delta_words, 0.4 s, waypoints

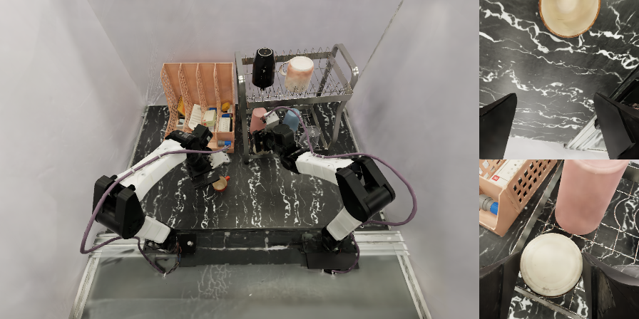R 77 714 538, -42 36 83, 89 -2 46, 68. L -181 728 354, 14 99 5, 35 0 -94, 88. Camera 849, -2 86 51, 100 3 0

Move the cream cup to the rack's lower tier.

R left 7 down 1 away 7 ccw 1 tipleft 1 close 41 L tipaway 0 open 1
